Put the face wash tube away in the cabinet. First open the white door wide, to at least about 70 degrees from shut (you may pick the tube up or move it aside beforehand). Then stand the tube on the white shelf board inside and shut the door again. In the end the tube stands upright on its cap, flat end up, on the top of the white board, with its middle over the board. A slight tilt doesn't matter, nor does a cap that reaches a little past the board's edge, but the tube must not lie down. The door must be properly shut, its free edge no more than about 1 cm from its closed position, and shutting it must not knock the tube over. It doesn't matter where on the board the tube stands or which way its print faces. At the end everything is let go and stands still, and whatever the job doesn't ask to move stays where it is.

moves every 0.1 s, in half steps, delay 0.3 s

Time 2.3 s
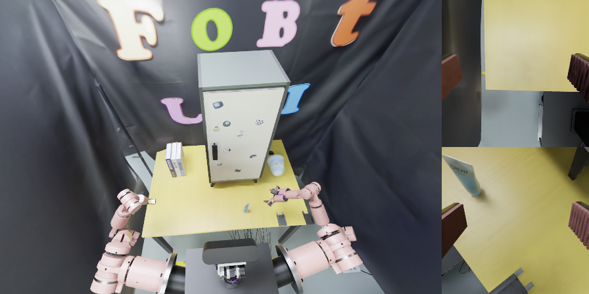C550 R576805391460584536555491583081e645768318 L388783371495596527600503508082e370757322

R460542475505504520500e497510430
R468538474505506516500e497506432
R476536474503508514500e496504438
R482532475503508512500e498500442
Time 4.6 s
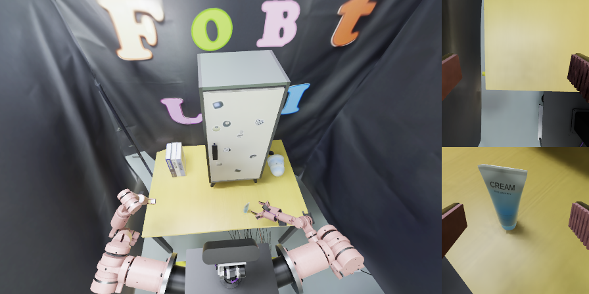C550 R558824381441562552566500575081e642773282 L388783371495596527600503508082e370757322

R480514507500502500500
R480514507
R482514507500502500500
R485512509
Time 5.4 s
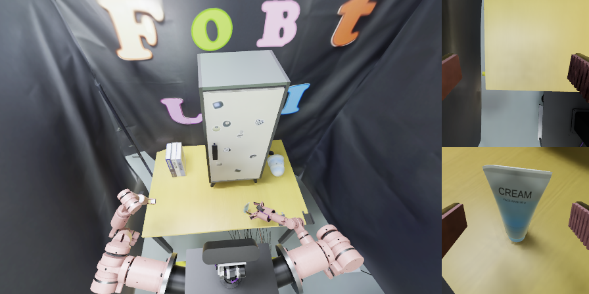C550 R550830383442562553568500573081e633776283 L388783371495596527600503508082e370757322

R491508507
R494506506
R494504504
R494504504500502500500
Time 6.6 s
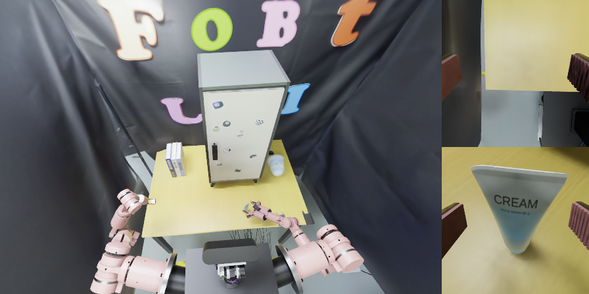C550 R546834387443562554569500572081e627777285 L388783371495596527600503508082e370757322

R496502502
R498502502
R498502504
R496502504
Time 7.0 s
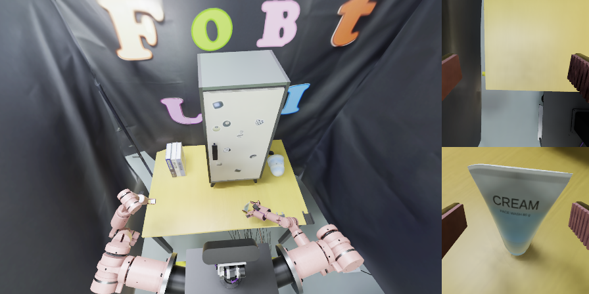C550 R545835387443562554569500572081e627778286 L388783371495596527600503508082e370757322

R496502502500502500500
R498502502
R496502502
R498502502
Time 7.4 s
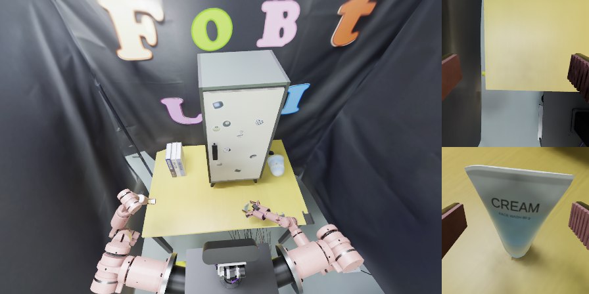C550 R544836388444562555569500572081e626778287 L388783371495596527600503508082e370757322

hold
hold
hold
hold
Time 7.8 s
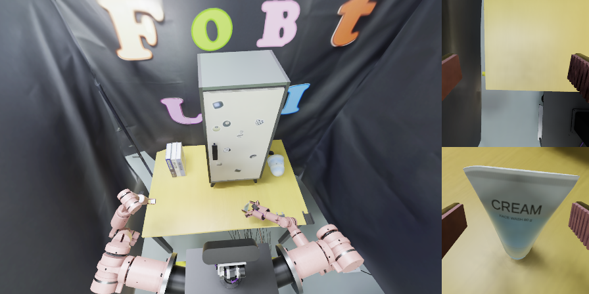C550 R544836388444562555570500571081e625778286 L388783371495596527600503508082e370757322

R500500500500500500485
R502500502500500500485
R502500502500500500460
R500500500500500500460
R500500500500500500460
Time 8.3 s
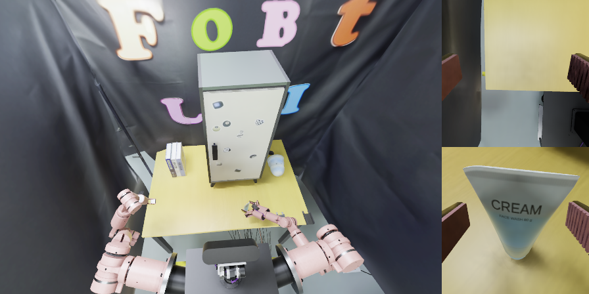C550 R544836389444562555570500571067e625778286 L388783371495596527600503508082e370757322

R500500500500500500460
R500500500500500500460
R500500500500500500460
hold
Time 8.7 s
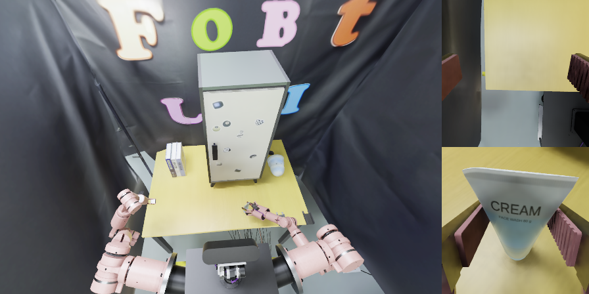C550 R544836389444562555570500571048e625778287 L388783371495596527600503508082e370757322

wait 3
R500488500
R500476500
R500486500
R492490493
R485488489
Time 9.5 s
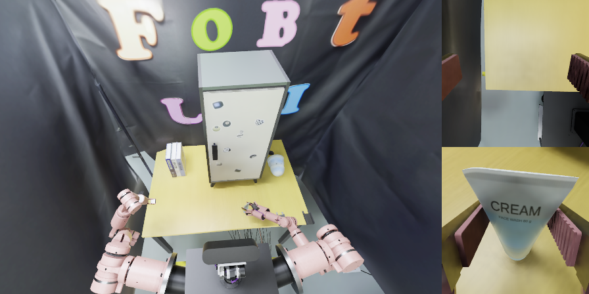C550 R544834388443562554569500572048e625778286 L388783371495596527600503508082e370757322

R479492487
R479498485
R487500489
R487500491
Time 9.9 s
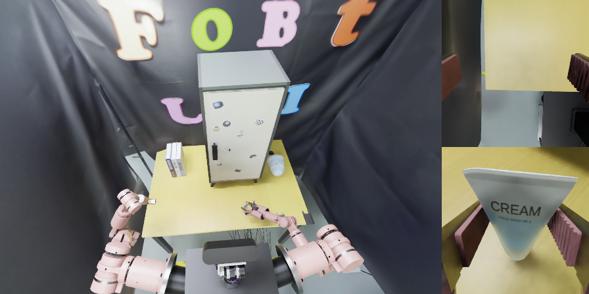C550 R542832387444562555570500572048e623778285 L388783371495596527600503508082e370757322

R485500489
R487500489
R487500489
R485498489
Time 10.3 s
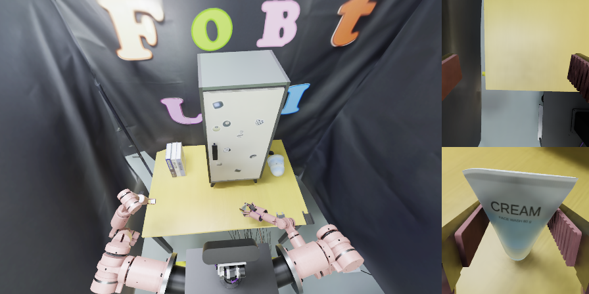C550 R538832384444562555570500572048e619778282 L388783371495596527600503508082e370757322

R487498491
R490500493
R490500493
R490500493
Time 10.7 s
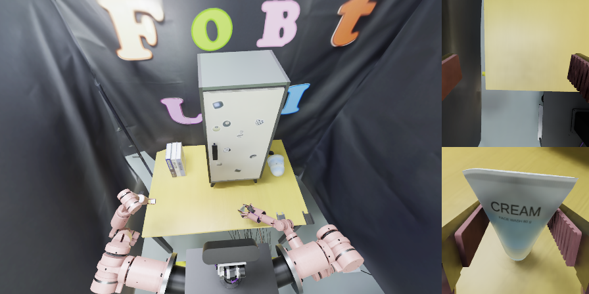C550 R535832382444562555570500572048e617778280 L388783371495596527600503508082e370757322

R490500493
R492502493
R492502493
R494500496
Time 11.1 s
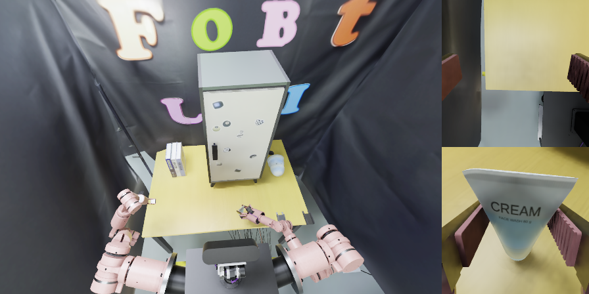C550 R534832381444562555570500572048e615778279 L388783371495596527600503508082e370757322

R498502498
R498506500
R498506500
R500506500
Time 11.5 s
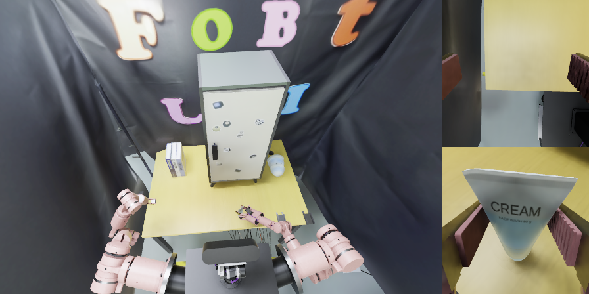C550 R532832380444562555570500572048e614778278 L388783371495596527600503508082e370757322

R500506498
R498504498
R498504500
R500504500
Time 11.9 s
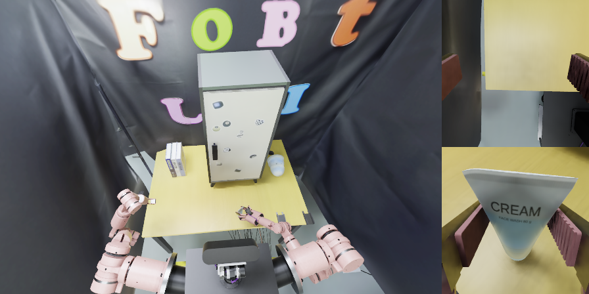C550 R532833380444562555570500571048e614778278 L388783371495596527600503508082e370757322

R500504500
R498504500
R498504500
R500504500
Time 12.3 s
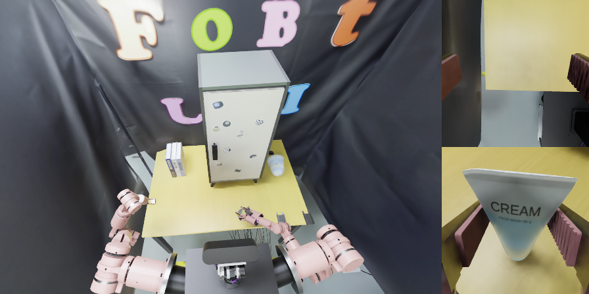C550 R532834379444562555570501571048e614778278 L388783371495596527600503508082e370757322

R500504500
R500504500
R500506500
hold
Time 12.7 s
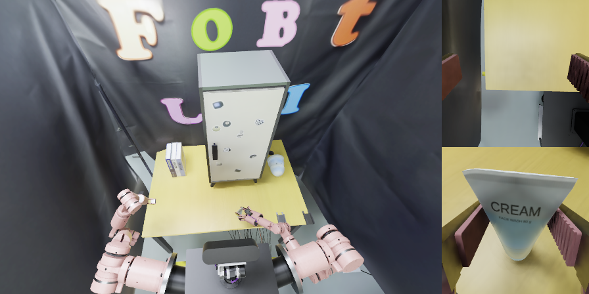C550 R532835379444562555570501571048e614778278 L388783371495596527600503508082e370757322

hold
hold
hold
hold
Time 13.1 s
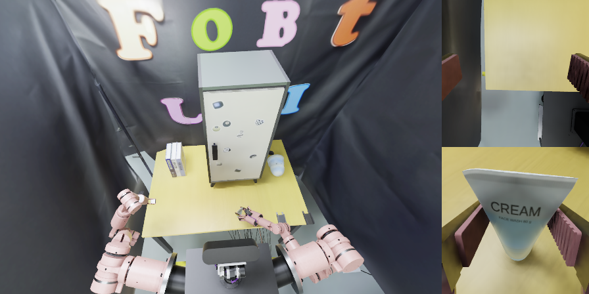C550 R531836380444562555570501571048e614778279 L388783371495596527600503508082e370757322

R500500500500500500535
R500500500500500500535
R500500500500500500530
R500498500500500500513
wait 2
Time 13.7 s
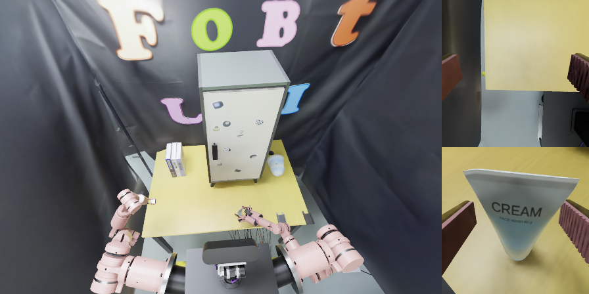C550 R531836379444562555570501571074e614778279 L388783371495596527600503508082e370757322

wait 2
R509494493
R515490485
R513490487
R515490487
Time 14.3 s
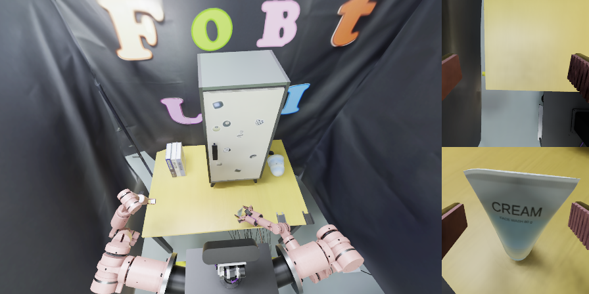C550 R532835379443561555570500572080e615778278 L388783371495596527600503508082e370757322

R517488485
R513492487
R513490487
R515484485
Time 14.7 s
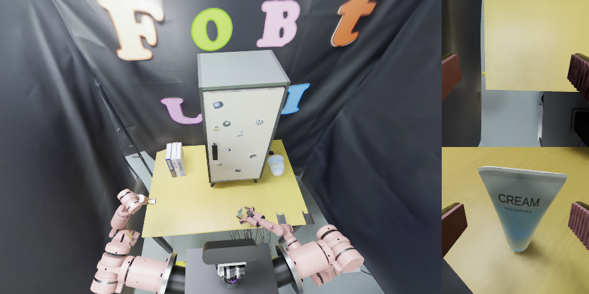C550 R534833376443562555570500572080e617777275 L388783371495596527600503508082e370757322

R513488489
R513486489
R513482487
R511484491
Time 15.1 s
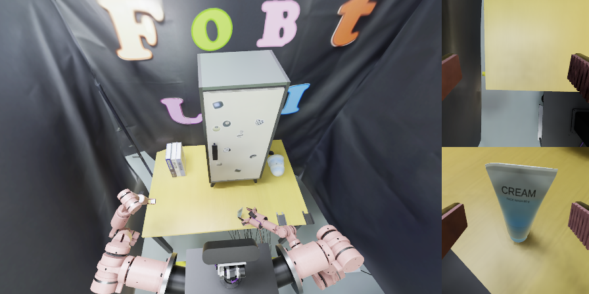C550 R537830373443562555570500572080e620776272 L388783371495596527600503508082e370757322

R509482493
R509478491
R509482493
R506482494
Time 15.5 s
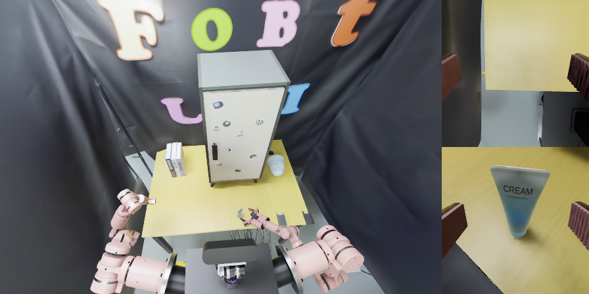C550 R539826371443562555570500572080e622775269 L388783371495596527600503508082e370757322

R506476494
R506480494
R506482494
R506476494
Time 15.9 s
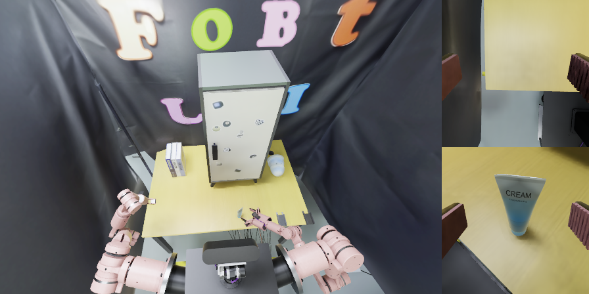C550 R541822369443562555570501572080e623774268 L388783371495596527600503508082e370757322

R506480494
R504492498
hold
hold
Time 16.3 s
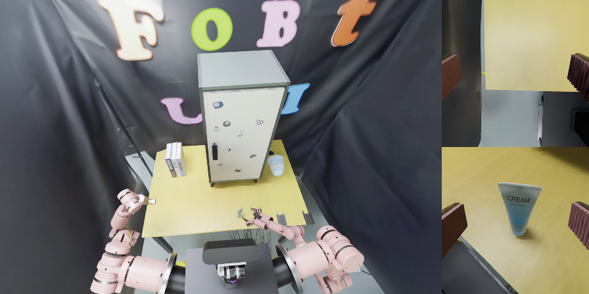C550 R542817368443562555570501572080e623774266 L388783371495596527600503508082e370757322

hold
R496498504e500502502
R485490513502500502500e493506516
R472476526e486512533
R459466537502498504500e477518551
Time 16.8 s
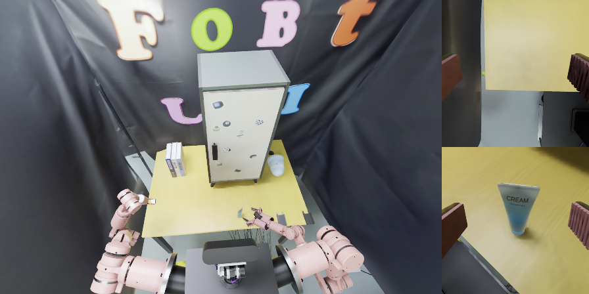C550 R543817368444562555570500572080e623774267 L388783371495596527600503508082e370757322

R449454549504498504500e468520566
R440440556504498504500e461518582
R434424564506498504500e454514595
R431412568506500504500e447506603
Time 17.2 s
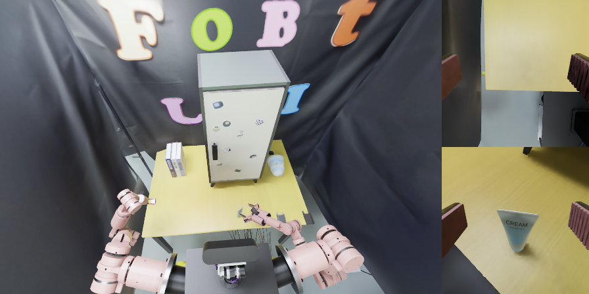C550 R537812374442560555569501572080e619776275 L388783371495596527600503508082e370757322

R431400570508502505500e441496608
R437388568508504505500e441486610
R441374566510506505500e436472614
R444364560512510505500e435460610
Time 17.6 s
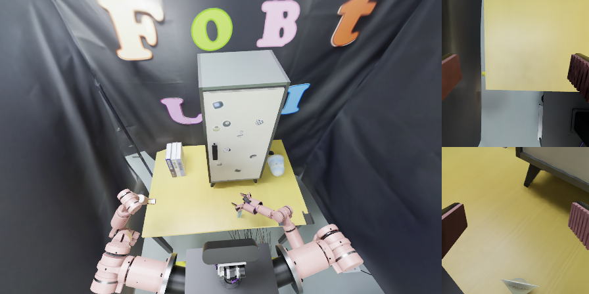C550 R521793389440556557570501572080e608778298 L388783371495596527600503508082e370757322

R452360553512512505500e435448606
R459354543512512505500e435438598
R470354536512514507500e438432586
R474360524513514509500e445430571
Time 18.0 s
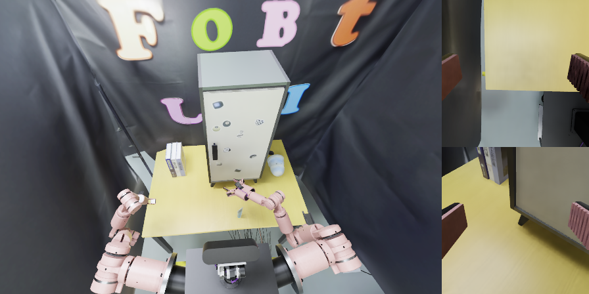C550 R511770401443552564574499567080e596772318 L388783371495596527600503508082e370757322

R481366517513514509500e450428563
R487376509511514509500e457430551
R494392504509512509500e461438540
R494412498507510509500e470448528
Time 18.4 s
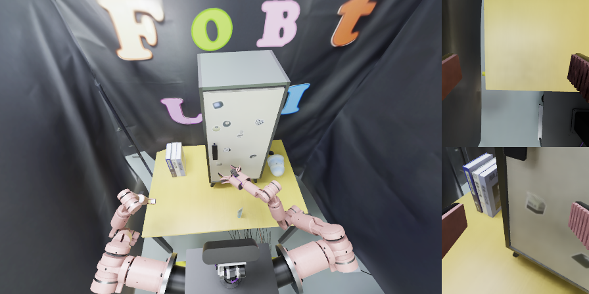C550 R505740407448543574581499558080e584758335 L388783371495596527600503508082e370757322

R496440498506508506500e481464519
R498464498504504502500e489478509
R500486498e496492504
hold
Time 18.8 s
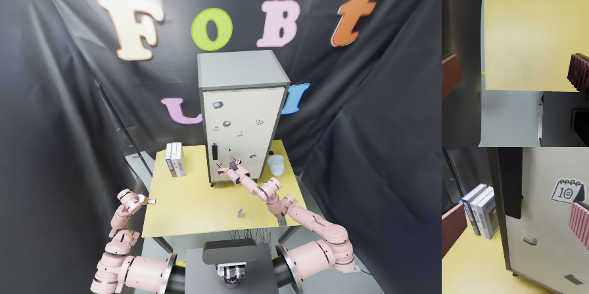C550 R504718408453535581587501550080e576746344 L388783371495596527600503508082e370757322

hold
hold
hold
L504502502e502502500
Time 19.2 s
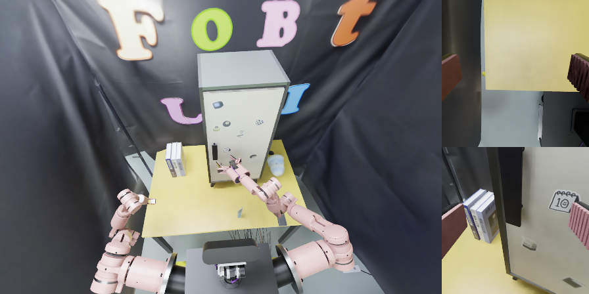C550 R504717408453535581587501550080e575744345 L388783371495596527600503508082e370757322

L511510509500498498500e506506498
L525520518500498494500e510510495
L534532526503498492500e515516491
L542542533503496492500e519522487
L552554537503496492500e525524486
L557562542505496492500e527528482
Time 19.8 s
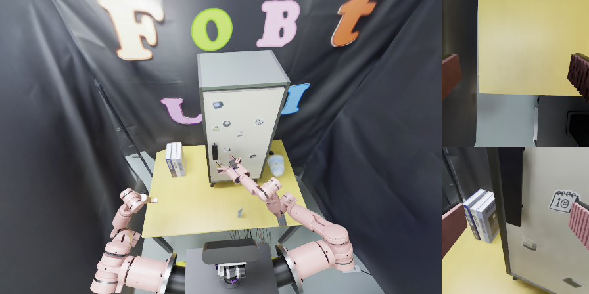C550 R504717408453535581587501550080e575744345 L392786374497596528600500509082e372758322

L559568544506496494500e532530478
L567574549510500497500e536530474
L573580547512504499500e540532471
L579582541514506499500e542532469
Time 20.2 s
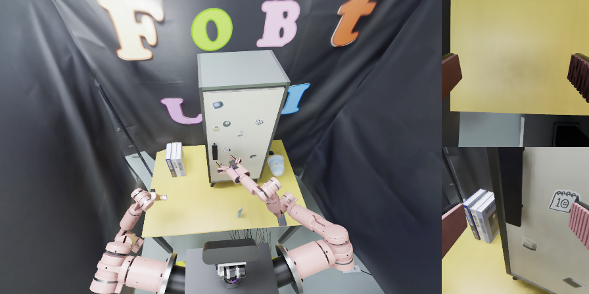C550 R504717408453535581587501550080e575744345 L403798384502595532599494512082e377764318

L586578540516510501500e544530467
L596574530518516503500e546528465
L613568521522520501500e549526461
L626558510522526501500e549524459
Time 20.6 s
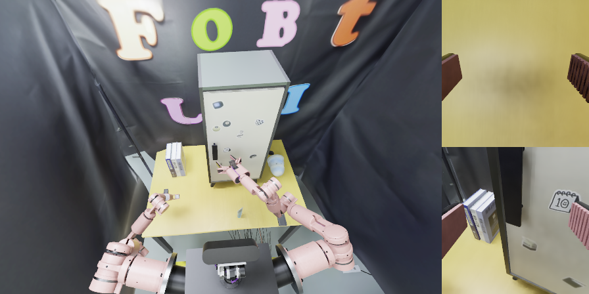C550 R504717408453535581587501550080e575744345 L419815395504590542599492508082e385770312

L638548499522532501500e551520461
L649536486524534500500e547516461
L658524470524536498500e547514461
L669514455522540495500e547512461
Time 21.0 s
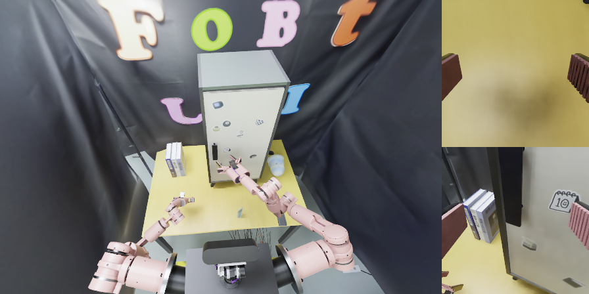C550 R504717408453535581587501550080e575744345 L444828400511582556599493490082e396776304

L670502443522542495500e544508465
L663494433520540493500e540506467
L651488426519538491500e536504470
L635482425516534493500e530502474
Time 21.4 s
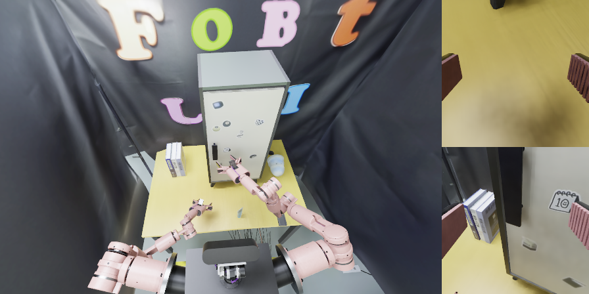C550 R504717408453535581587501550080e575744345 L480832394531570565592496460082e406779296

L617482426514530493500e528500478
L595482434513526493500e521500481
L561490452506518496500e515500487
L536494470502510498500e511500493
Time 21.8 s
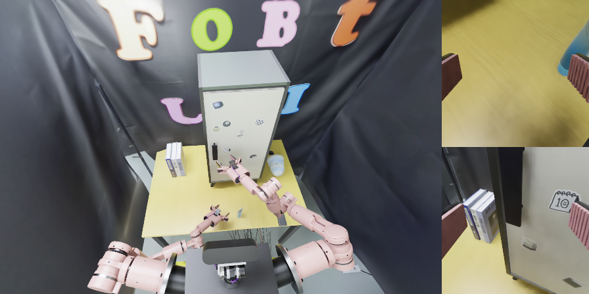C550 R504717408453535581587501550080e575744345 L511829378552558562577499436082e413779290

L513496489e502500498
hold
hold
hold
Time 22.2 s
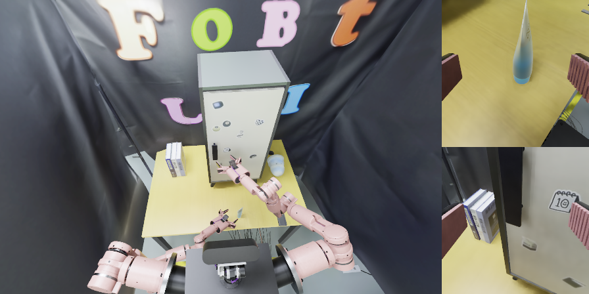C550 R504717408453535581587501550080e575744345 L523826369561554558569500428082e416779287

hold
R493504510500500500470 L510506505
R487510517500500500470 L518512507
R485512519500500500478 L520512507
R485510521500500500495 L519510509
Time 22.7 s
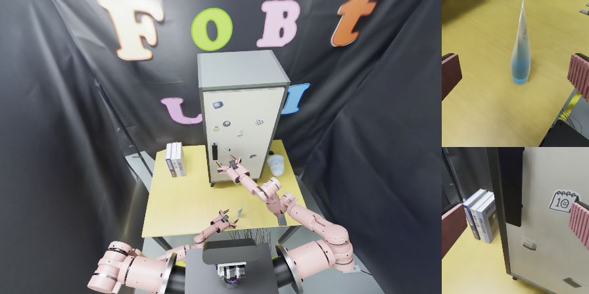C550 R504717408453535581587500550077e575744345 L524827369561554558569500427082e417779287

R491508513 L512506507
R491508511 L510506507
R487510517 L515510511
R487510521 L519512513
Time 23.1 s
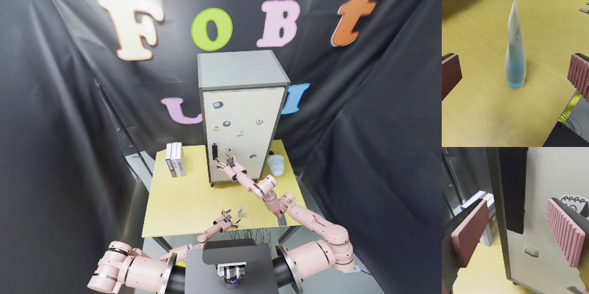C550 R501719412453535581587500550050e575744344 L528829370561554558568500427082e421778289

R487510519 L517512513
R491508511 L509506509
R493506512 L507506509
R491506515 L511510511e504494524
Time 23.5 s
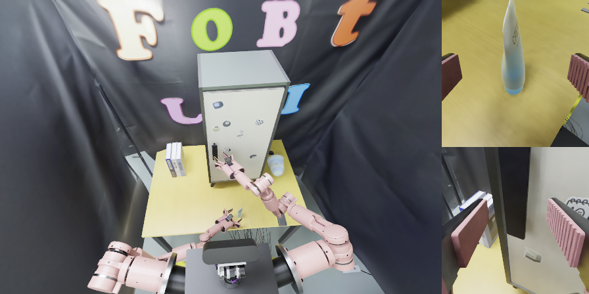C550 R498720416453534581587500550050e575744344 L531831372561554558568500427082e425777290

R491508515 L511508511e502494530
R491506515 L513504511
R491506513 L507508509
R493506512 L507506509
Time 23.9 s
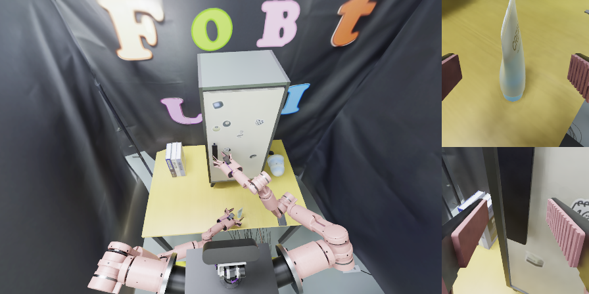C550 R496722419453535581587500550050e575744344 L534833374561554558569499428082e427775293

R495504508500498500500 L506504506e499496522
R495504508 L506504506e496496526
R495504510 L508502505
R495504508 L506504506
